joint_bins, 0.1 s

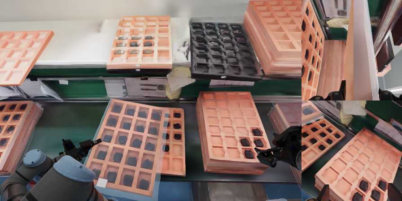R joints -87 -48 -115 -63 98 -34, 347 -381 478, 68 18 -71, 52 -80 30, 88. L joints -30 -98 -119 -143 27 89, 447 336 249, 55 -84 0, 1 1 100, 41. Camera -4 1 1138, 64 7 -76, 5 -100 -5

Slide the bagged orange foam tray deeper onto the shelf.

128 128 128 128 128 128 254 129 127 130 126 129 128 6
